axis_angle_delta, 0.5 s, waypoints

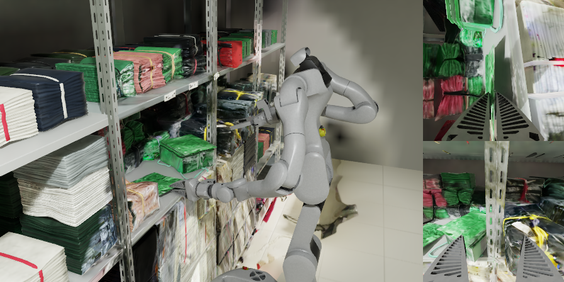R 361 -264 227, 94 -2 -35, -2 -100 0, 119. L 527 185 27, 94 -25 -23, -22 7 -97, 10. Camera -263 1664 870, 35 -87 -34, -93 -37 0

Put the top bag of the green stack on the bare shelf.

left position: -0.2 0.0 -0.3; rotation: 0.05 1.00 0.04 0.5; gripper: 0.0
